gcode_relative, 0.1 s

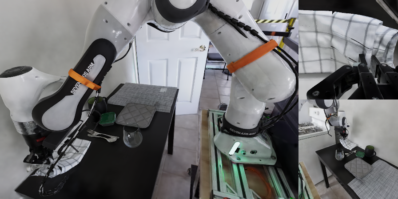R 660 314 97, 15 9 -98, -21 98 5, 9. Camera 188 503 553, 28 -79 -54, -95 -30 -5

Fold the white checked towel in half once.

G91 G1 X0.1 Y-2.1 Z6.2 A1.9 B0.3 C0.0 S0.0
